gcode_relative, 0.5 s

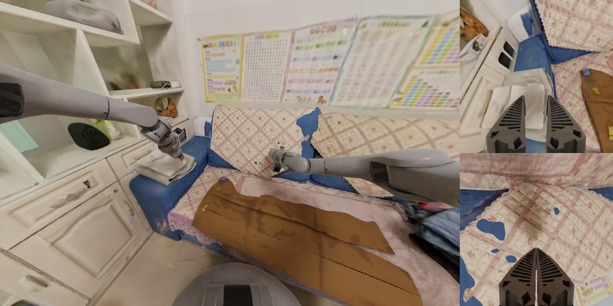R 849 -273 244, 93 -5 -37, 14 97 21, 0. L 704 337 299, 65 16 -74, -27 -86 -43, 59. Base. Camera 39 24 705, 87 0 -50, 0 -100 0

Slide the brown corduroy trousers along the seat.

T1 G91 G1 X3.3 Y0.4 Z1.8 A-0.1 B-0.4 C0.2 S0.0
T2 G91 G1 X0.0 Y0.0 Z0.0 A0.0 B0.0 C0.0 S60.1
